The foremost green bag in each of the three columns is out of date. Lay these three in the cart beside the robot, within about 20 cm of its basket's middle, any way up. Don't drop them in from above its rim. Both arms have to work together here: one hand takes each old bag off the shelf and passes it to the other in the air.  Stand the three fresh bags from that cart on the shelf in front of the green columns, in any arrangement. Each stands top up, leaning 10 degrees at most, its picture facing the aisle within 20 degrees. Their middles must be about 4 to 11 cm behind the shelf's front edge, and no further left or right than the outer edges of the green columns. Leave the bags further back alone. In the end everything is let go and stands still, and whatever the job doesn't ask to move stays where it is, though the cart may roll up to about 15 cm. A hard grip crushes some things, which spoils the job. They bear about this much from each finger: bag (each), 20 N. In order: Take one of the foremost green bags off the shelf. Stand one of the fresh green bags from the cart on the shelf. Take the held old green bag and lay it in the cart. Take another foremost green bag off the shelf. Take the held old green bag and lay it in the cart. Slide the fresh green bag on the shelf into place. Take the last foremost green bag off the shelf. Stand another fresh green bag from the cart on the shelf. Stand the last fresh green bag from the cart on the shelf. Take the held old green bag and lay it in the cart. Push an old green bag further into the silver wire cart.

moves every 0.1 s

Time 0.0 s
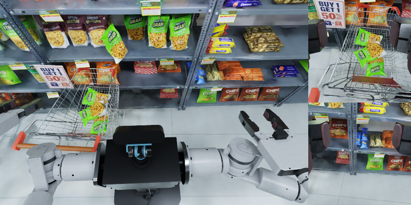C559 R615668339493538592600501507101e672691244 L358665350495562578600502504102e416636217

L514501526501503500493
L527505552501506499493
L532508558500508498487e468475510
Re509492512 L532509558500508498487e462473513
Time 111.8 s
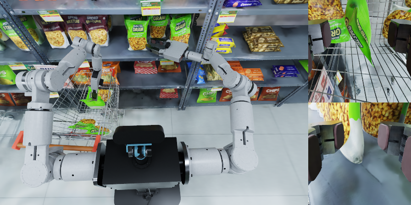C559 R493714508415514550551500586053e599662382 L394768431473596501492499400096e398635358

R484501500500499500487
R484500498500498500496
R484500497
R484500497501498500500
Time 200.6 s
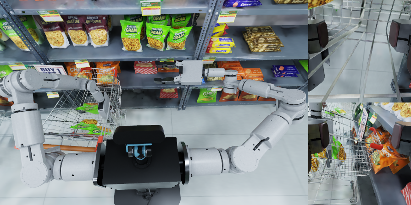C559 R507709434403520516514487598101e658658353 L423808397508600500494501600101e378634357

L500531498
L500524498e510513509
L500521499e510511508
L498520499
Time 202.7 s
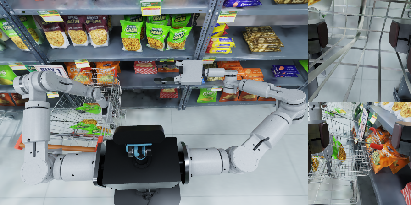C559 R507709434403520516514487598101e658658353 L422826397505600501494499600101e387644365

L504501487
L501501486
L500501486
L500501485
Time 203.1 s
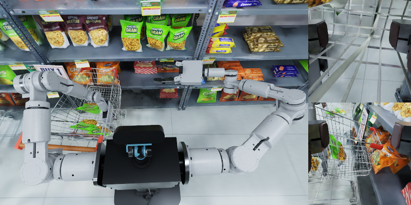C559 R507709434403520516514487598101e658658353 L423826391505600501493500600101e389643364

L496500494500507500500
L493499502500514501500
L492499506501514501500e498500500
L491500508501512500500e496500500
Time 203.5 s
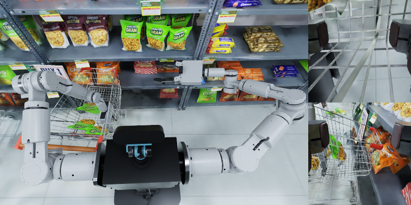C559 R507709434403520516514487598101e658658353 L421826390504600500512499599101e387643364

L491500510500510500500
L490499512500509500500
L491499513500509500500
L491499513500508500500
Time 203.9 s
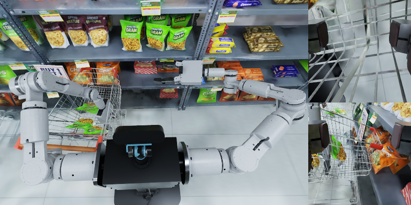C559 R507709434403520516514487598101e658658353 L416825396504600500526499597101e383644364

L491500513501508500500
L491500512501509500500
L494500507500505500500
L499500502
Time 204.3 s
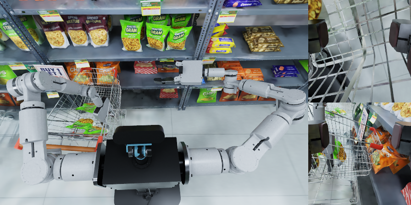C559 R507709434403520516514487598101e658658353 L412826400503600501535498594101e380645365

hold
hold
L502498503500492500500
L503496506499483500500
L503492506499483500500
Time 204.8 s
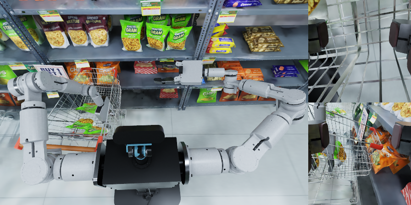C559 R507709434403520516514487598101e658658353 L414824401504600500519499598101e381644364

L503489506500484500500
L502471502500491500500
L501454499
L501448501e502463473
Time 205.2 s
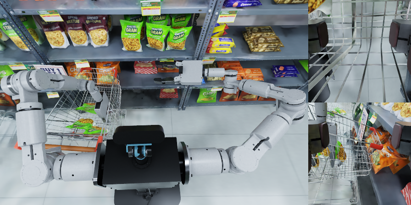C559 R507709434403520516514487598101e658658353 L414810402504600500508499600101e383635358

L501448500e502464471
L500448500
L501448500
L495451495
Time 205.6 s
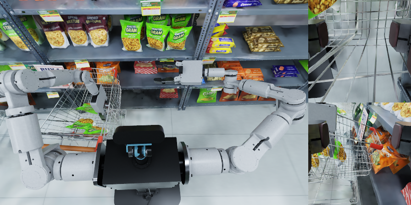C559 R507709434403520516514487598101e658658353 L413788400504600500508500600101e382622346

L488454489499500500500
L479465482496499500500
L472474477496498500500
L469479474496498500500
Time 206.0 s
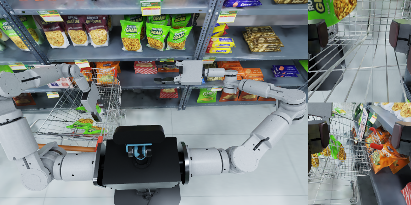C559 R507709434403520516514487598101e658658353 L405774391504600495506505600101e375614335

L468481473495499500500e472493482
L468482474495498499500e472495483
L469482474495498499500
L482489485497499500500
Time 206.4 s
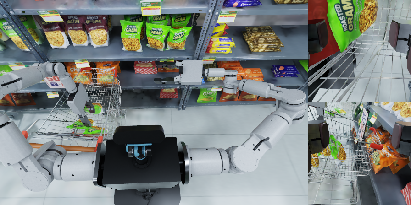C559 R507709434403520516514487598101e658658353 L392767379505599487504513599101e366611327

L496497498
hold
hold
L498479503
L496458507
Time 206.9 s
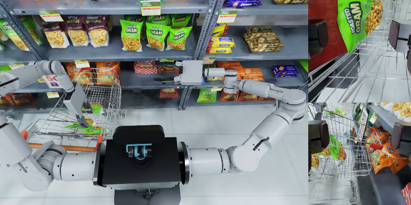C559 R507709434403520516514487598101e658658353 L390761377505599485504515599101e366610325

L495451510
L495451510
L495451510
L495451510
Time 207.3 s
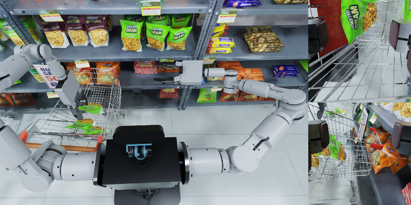C559 R507709434403520516514487598101e658658353 L388740381505599486504514599101e367607319

L495451510
L495452510
L497473507
L500494503
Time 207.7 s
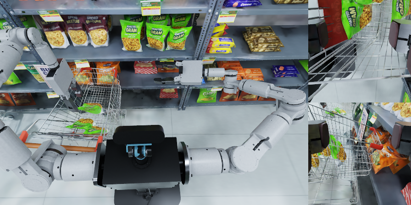C559 R507709434403520516514487598101e658658353 L386724385505599487504513599101e368606318

hold
hold
hold
hold
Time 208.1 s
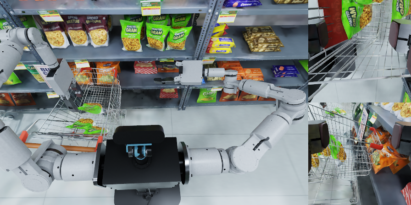C559 R507709434403520516514487598101e658658353 L386724385505599487504513599101e368606318

hold
hold
hold
hold
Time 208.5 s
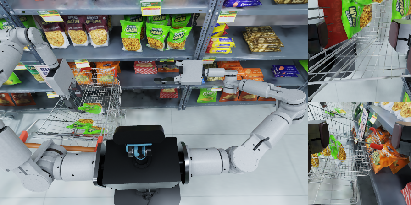C559 R507709434403520516514487598101e658658353 L386724385505599487504513599101e368606318

hold
hold
hold
hold
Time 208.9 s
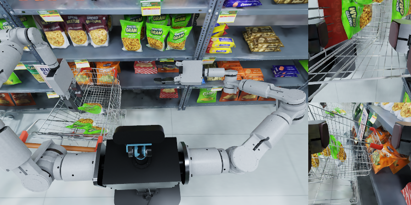C559 R507709434403520516514487598101e658658353 L386724385505599487504513599101e368606318

done
